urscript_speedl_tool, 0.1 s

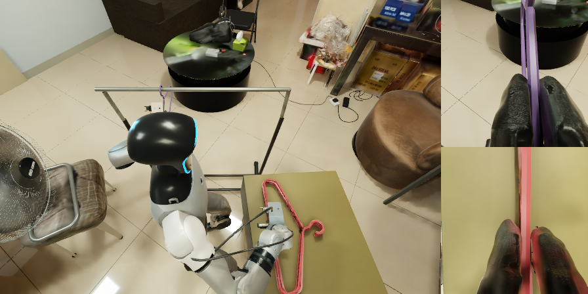R 186 797 223, 5 88 48, 100 -6 2, 8. L -261 701 697, -4 32 95, 100 1 4, 7. Camera 1584, 0 81 58, 100 0 0

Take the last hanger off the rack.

speedl(in_tool([0.008, 0.011, -0.007, -0.02, 0.03, -0.01]), a=5) # right
rq_move(187) # right
speedl(in_tool([0.006, 0.004, 0.004, -0.03, 0.02, 0.01]), a=5) # left
rq_move(255) # left
